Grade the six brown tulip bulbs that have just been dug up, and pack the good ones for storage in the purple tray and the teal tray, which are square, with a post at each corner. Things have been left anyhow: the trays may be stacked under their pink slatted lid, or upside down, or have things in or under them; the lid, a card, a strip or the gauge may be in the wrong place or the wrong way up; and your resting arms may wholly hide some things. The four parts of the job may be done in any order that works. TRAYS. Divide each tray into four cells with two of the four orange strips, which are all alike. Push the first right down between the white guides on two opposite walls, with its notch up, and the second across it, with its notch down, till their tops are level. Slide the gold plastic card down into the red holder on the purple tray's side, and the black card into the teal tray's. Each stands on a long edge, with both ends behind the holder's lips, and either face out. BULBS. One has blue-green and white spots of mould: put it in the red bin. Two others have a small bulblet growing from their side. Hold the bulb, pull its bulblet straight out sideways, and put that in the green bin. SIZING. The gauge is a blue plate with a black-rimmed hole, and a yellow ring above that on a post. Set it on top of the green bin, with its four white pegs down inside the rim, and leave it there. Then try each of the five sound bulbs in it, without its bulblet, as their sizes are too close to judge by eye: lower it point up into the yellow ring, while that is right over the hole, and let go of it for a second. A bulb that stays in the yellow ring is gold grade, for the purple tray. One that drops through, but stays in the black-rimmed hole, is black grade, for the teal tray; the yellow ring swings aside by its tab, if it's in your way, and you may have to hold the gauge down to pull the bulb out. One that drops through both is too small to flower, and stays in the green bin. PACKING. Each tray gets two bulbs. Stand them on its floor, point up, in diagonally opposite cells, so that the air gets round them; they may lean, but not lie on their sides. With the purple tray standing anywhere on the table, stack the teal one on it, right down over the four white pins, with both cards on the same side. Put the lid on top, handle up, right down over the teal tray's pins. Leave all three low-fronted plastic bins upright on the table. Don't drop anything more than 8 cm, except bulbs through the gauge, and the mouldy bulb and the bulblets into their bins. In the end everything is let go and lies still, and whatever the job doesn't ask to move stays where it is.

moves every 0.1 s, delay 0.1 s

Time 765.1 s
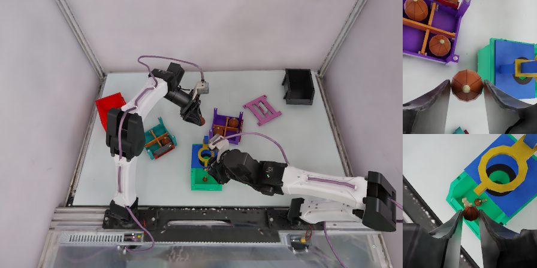C561 R502705324438556554571511570019 L498707379580558485504470405038

R488542508499503497490
R494531505499503498490
R498516504500503499490
R500511503500503500490
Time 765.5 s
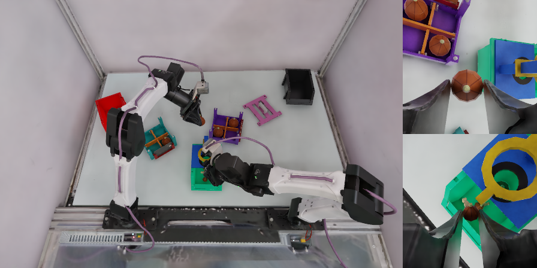C561 R498714326439558554571510570019 L498707379580558485504470405038

R503515502499503498490
R505517501499503497490
R506517501499503496490
R505515500498503496490
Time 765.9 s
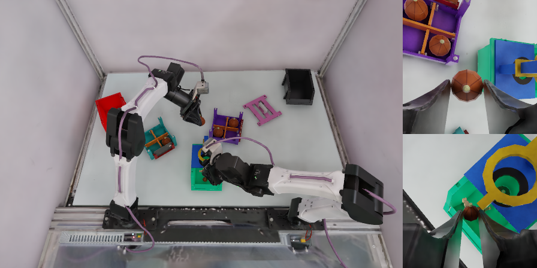C561 R497714326439556555572511569019 L498707379580558485504470405038

R503508500
R501502499
hold
hold
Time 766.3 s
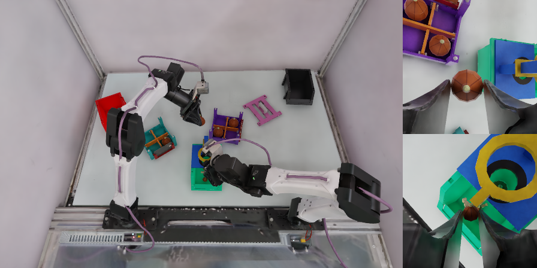C561 R498717327441558556574510567019 L498707379580558485504470405038

hold
R500506498
R500512498
R500518498
R500522499
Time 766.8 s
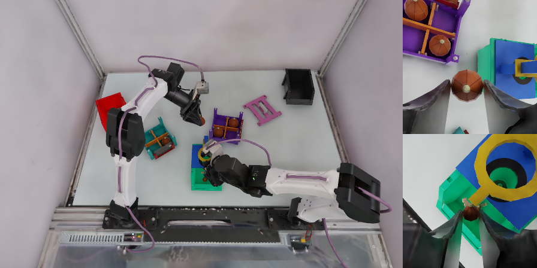C561 R499719327442559556574509567019 L498707379580558485504470405038

R498513500501499501509
R496504501501499503514
R494496501502499504500
R494495501502499503496
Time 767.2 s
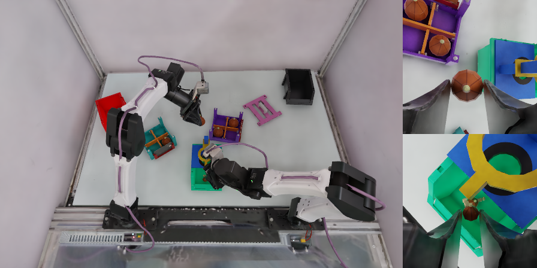C561 R500724326443561556574509567027 L498707379580558485504470405038

R496497501501499502487
R497498500501499501489
R498499500
hold
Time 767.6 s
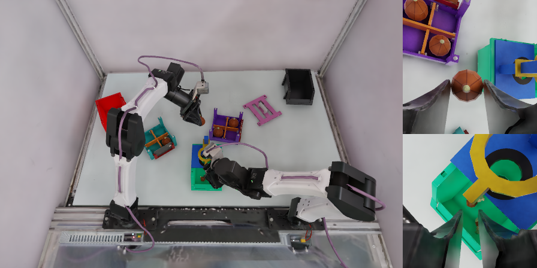C561 R499723327442559556574510567018 L498707379580558485504470405038

hold
R500501499500499500518
R500502499500499499518
R500502499500499499513
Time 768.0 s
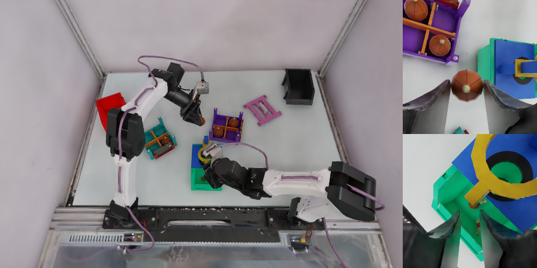C561 R499723327441558556574510567029 L498707379580558485504470405038

hold
hold
hold
hold
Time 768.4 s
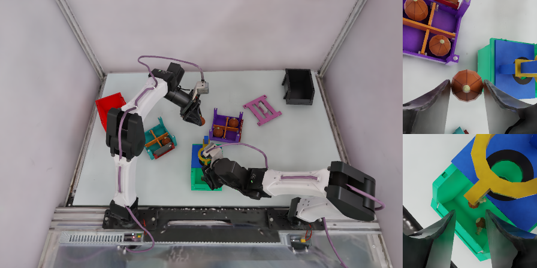C561 R499723327441558556574510567036 L498707379580558485504470405038

R502486498 L492486481504499504490
R504472497 L483472461509498507490
R508468497 L480458442515495509490
R509464500500501502500 L485438438523493508490
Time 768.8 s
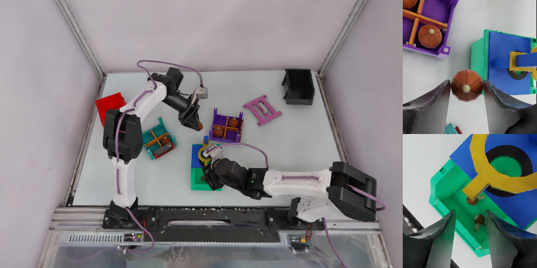C561 R500723326442560556574508567036 L496710375578561484506467406038

R512470501 L499444451525492504490
R516480502 L508464466521491501490
R528486512497502497500 L512488479514489501490
R540487522497503496500 L513500485511487501490
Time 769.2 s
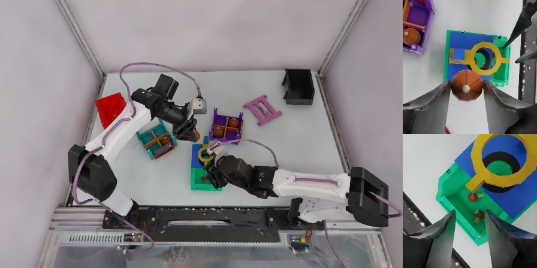C561 R503715325441559556573509568036 L494692352576566500509489401038

R553491536496504495500 L510497495509489501490
R560497540496503494500 L506489504510491499490
R561504542495501492500 L516497501513489495490
R561509541494499491500 L527515488515487493490
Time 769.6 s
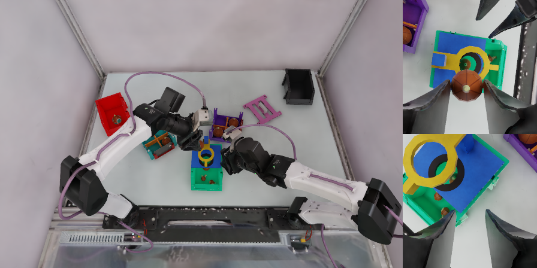C561 R519713339450562560580507559036 L497695347574567507515493401038

R556510542493497492500 L524515486513489494490
R551507546493496493500 L520497499512491493490
R545504552494495494500 L512480521511490492490
R541502555496495494500 L505486521507491495490
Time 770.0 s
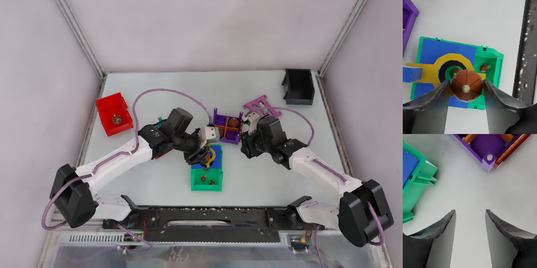C561 R539718356461571558585503553036 L503701338575565513518499402038

R537502560496496495500 L502489516506493497490
R535502562496497495500 L501490514505494497490
R532502565496499495500 L501491511505496498490
R531502567496500495500 L500492508504497498490
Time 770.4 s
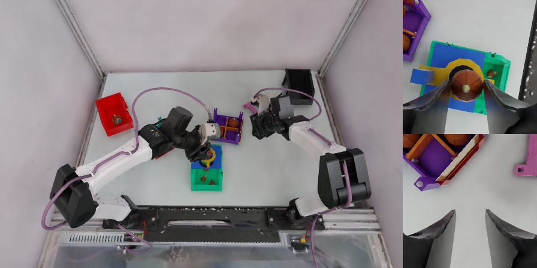C561 R552722376468577555586499551036 L503700342575564519523501403038

R529502568495501494500 L500494504503499499490
R528503568494502494500 L500495502
R528504568493503494500 L500496500
R529506566493504493500 L500498499
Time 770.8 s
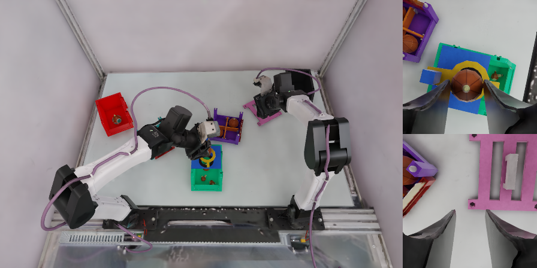C561 R558723398473579554587496550036 L503699343575562522526504403038

R524505540493504495500
R517503514494503497500
R511500491493502498500
R508495491496501499500
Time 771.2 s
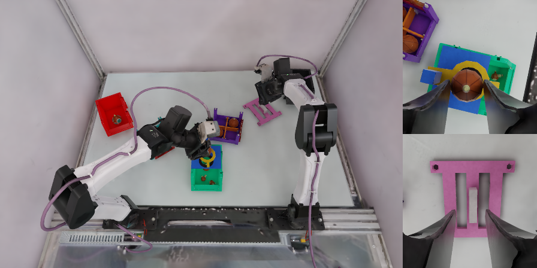C561 R564727416478583552588493548036 L503698343575562522526504403038

R507493495
R506491497
R505491499
R505491500
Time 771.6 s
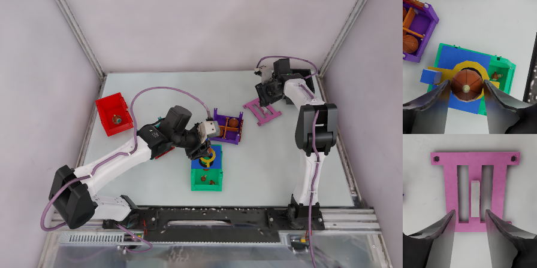C561 R564728414479585549587494548036 L503698343575562522526504403038

R503492501
R501494501
R499494501
R499494501
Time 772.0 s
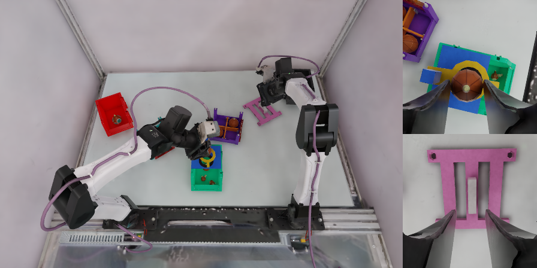C561 R566727414480585549588494547036 L503699343575562522526504403038

R499495501
R499495501
R499495501 L501498500
R499496501
R499497501
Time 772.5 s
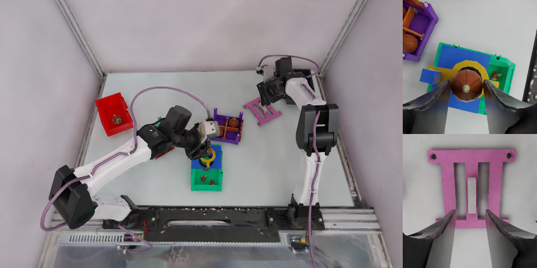C561 R566726414480585549588494547036 L503698343575562522525504403038

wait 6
L501503500
L501506499500500502490
L502509499
L502512499501500503490
L501516500501499503490
L501520500501499504490
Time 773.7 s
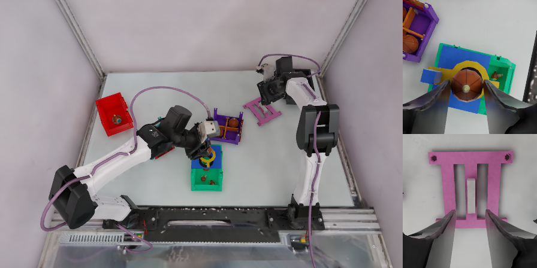C561 R566725415480584550588493547036 L503698343575562522525504403038

L501524501500499504490
L500527501500499504490
L500526501500499504490
L498524501500499504490
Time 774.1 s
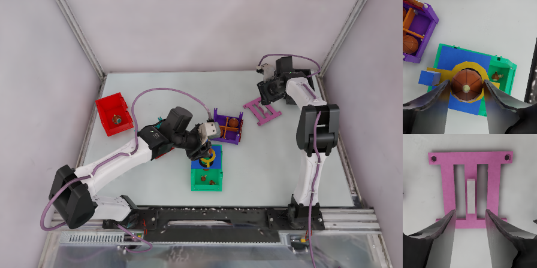C561 R566725415480584550588493547036 L504699343575562523525505403038

L497520501499499503490
L496519501499499503490
L495518501499499503490
L494518500499499503490
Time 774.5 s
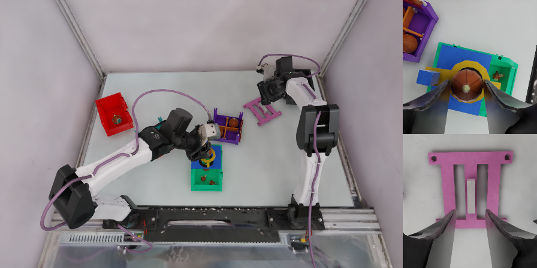C561 R566725415480584550588493547036 L503701343575562523525506403038

L494517500499499503490
L496516500499499503490
L499514501
L499513501
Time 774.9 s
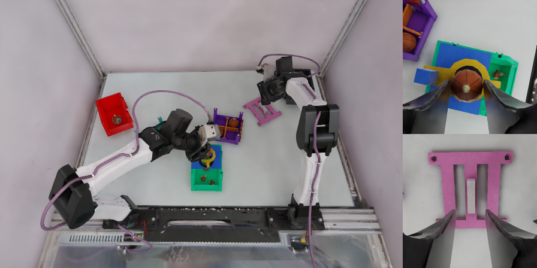C561 R566725415480584550588493547036 L503702343574563522524506403038

L499513501
L499513501
L499513501
L499513501
L498513501
L498513501
L499509501
L500504500
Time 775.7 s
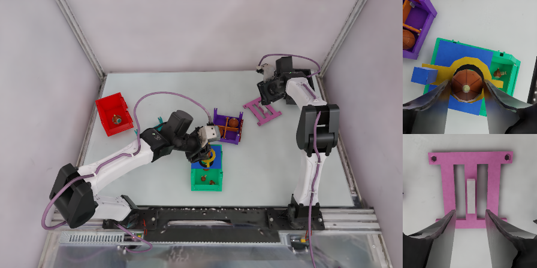C561 R566725415480584550588493547036 L503704343573564523525506403038

L499503500
L498503499
L498503499
L499502498
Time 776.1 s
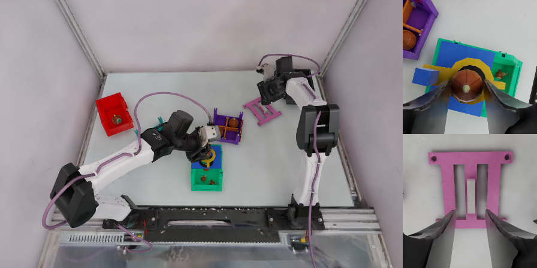C561 R566725415480584550588493547036 L503704343573564523525506403038

L498502498
hold
hold
L499500499499500500514
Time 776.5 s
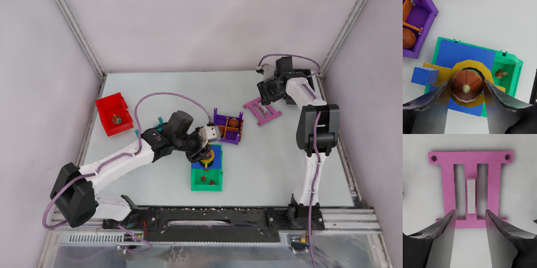C561 R566725415480584550588493547036 L503705343573564524526506404038

L499500499499500500514
L500500499500500500513
hold
hold
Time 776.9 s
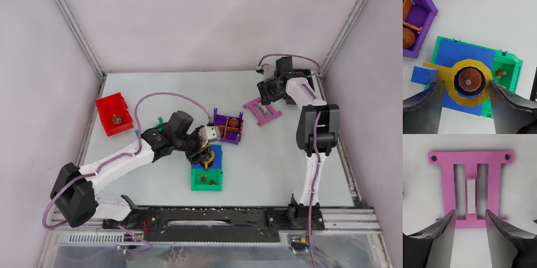C561 R566725415480584550588493547036 L503705343573565523526506404051

hold
hold
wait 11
L496497496499493501486
L492496492498486502486
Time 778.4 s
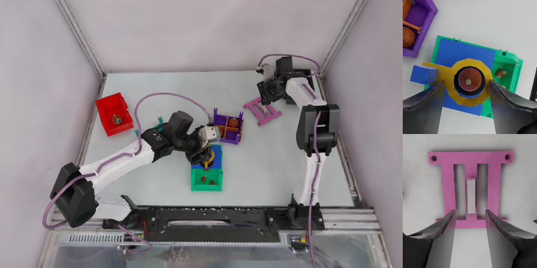C561 R566725415480584550588493547036 L502706343572565524526506404050

L488495488498480503475
L484494487497476503485
L482496489497473504476
L480499491496472505486
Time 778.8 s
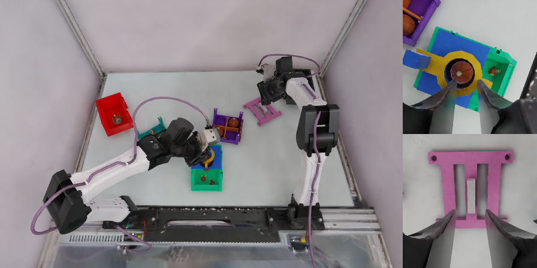C561 R566725415480584550588493547036 L500703339567566533540505408022

L482506493496475505486
L482511496496477505495
L485518499497483504500
L489521501498488503500
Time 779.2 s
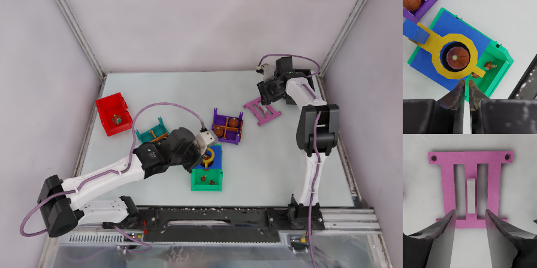C561 R566725415480584550588493547036 L496704335557569543557504418003

L493519503500492501500
L499513504501495499500
L516503503503497497500
L532497501503498497500
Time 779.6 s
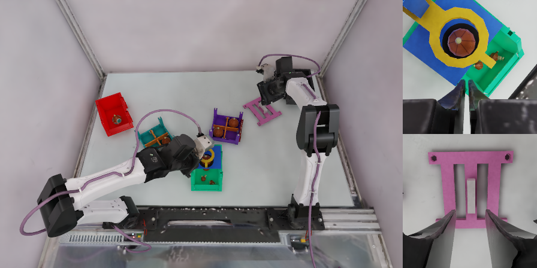C561 R566725415480584550588493547036 L493712334551573545563504422002

L543495503503499497500
L548493507502498498500
L549486517504497496500
L550482522504496494500
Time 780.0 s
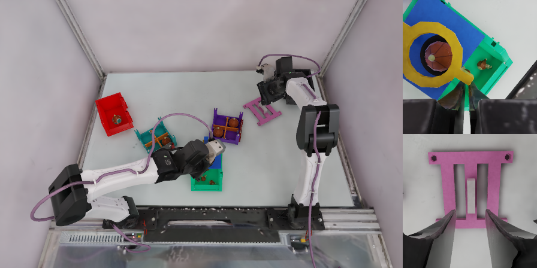C561 R566725415480584550588493547036 L502715332550575543561505421002

L547484528504497494500
L545486531504497495500
L539487533504498496500
L535487535504498496500
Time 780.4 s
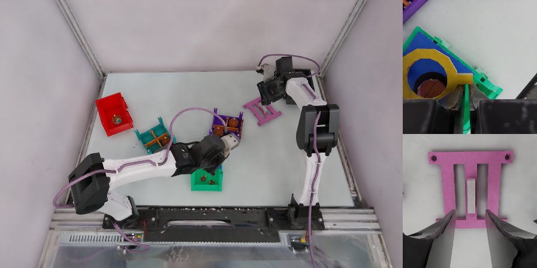C561 R566725415480584550588493547036 L514714337550574544562504422002

L528488535504499496500
L522488536503499496500
L516489528503500497500
L512490519503501497500
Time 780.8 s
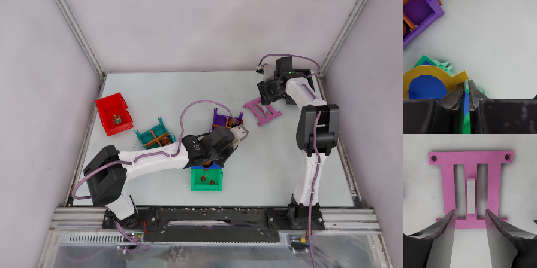C561 R566725415480584550588493547036 L521714344550573546565504424002

L508483511503502498500
L506475507503502498500
L505468506503501498500
L503464503502501498500
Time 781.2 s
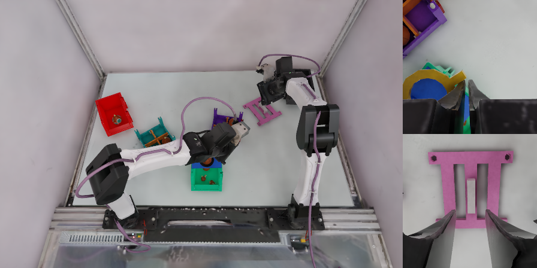C561 R566725415480584550588493547036 L522711347551572547565504424002

L496462501500497500506
L491458499498494501506
L480463497495485502516
L470471496492477504513
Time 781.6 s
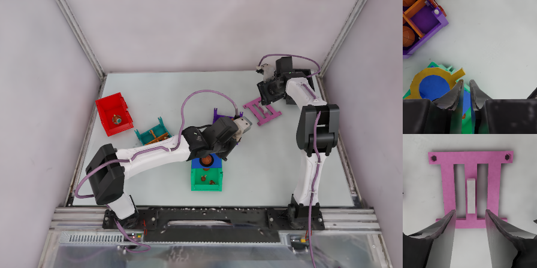C561 R566725415480584550588493547036 L522706347550573546565504424006

L457488494490468506526
L450501492488463508518
L445514492490458509530
L443522491492456509518
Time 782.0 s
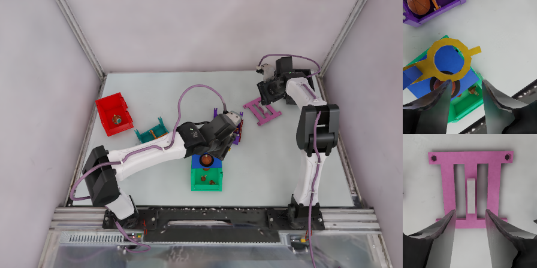C561 R566725415480584550588493547036 L512702345532581549584500445037

L456517494495466508513
L469510496498478506500
L484499500501488503500
L490497502502494502500
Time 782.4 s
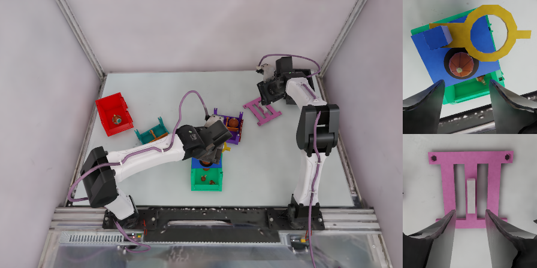C561 R566725415480584550588493547036 L501708342512586550596503472053

L492497502502496502500
L492497501502498502500
L493497501502499502500
L495497501
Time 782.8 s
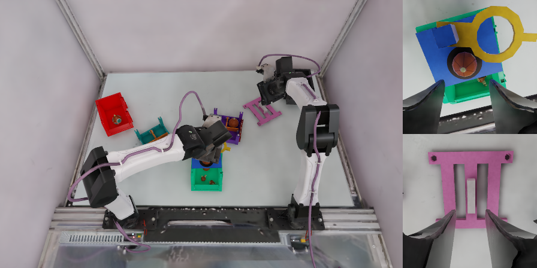C561 R566725415480584550588493547036 L500708343510585551597504476053

L497498500
hold
hold
hold
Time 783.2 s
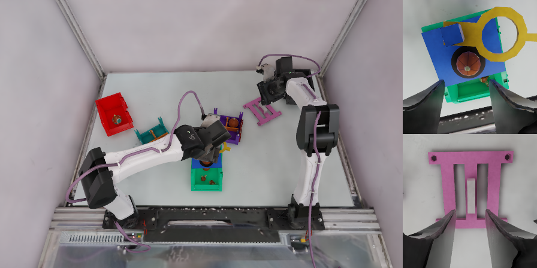C561 R566725415480584550588493547036 L498707343509585552597505476053

hold
L502511502
L503520504
L504524506
L507522508
L510518510
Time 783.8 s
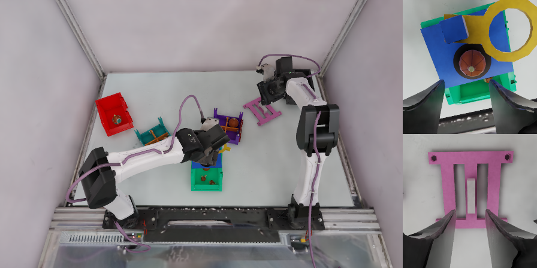C561 R566725415480584550588493547036 L497712342507586551597506476053

L510518509
L509518509
L508516508
L507515508
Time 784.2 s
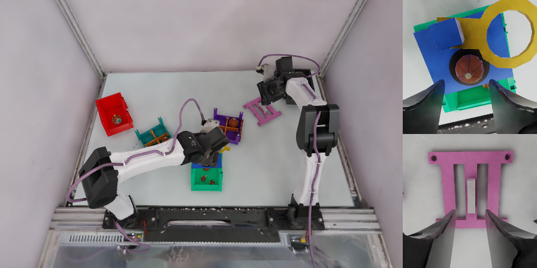C561 R566725415480584550588493547036 L498715343509585552597505476053

L506515508
L505516508
L505518508
L504515508
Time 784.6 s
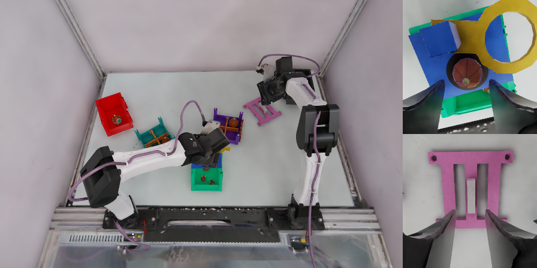C561 R566725415480584550588493547036 L499717343509584553597505475053

L504512507
L504509507
L503509507
L503509506
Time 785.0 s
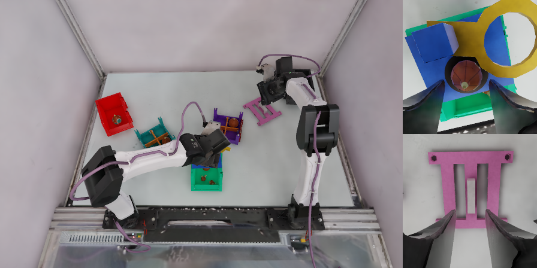C561 R566725415480584550588493547036 L499718343509584553597505475053

L502509506
L502508505
L502505503
L502502500
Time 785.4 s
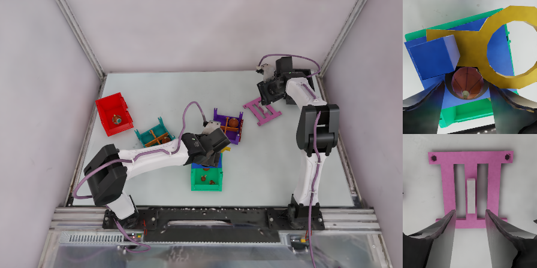C561 R566725415480584550588493547036 L499720345508585553597506476053

L502500499
L502499498
hold
hold
